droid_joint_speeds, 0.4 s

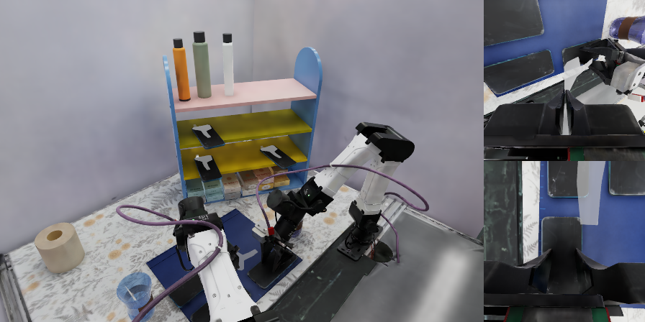R joints 56 86 35 6 -24 -22, 140 12 30, 1 75 -66, 100 -1 0, 38. L joints -25 58 49 -55 23 -28, 148 146 142, 20 -52 -83, -10 -85 51, 1. Camera -201 457 750, 60 -59 -54, -70 -71 0

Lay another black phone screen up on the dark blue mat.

[-0.03, -0.69, -0.10, -0.35, 0.27, 0.33, 0.46, 0.09, 0.29, 0.52, -0.39, -0.42, 0.41, 1.00]
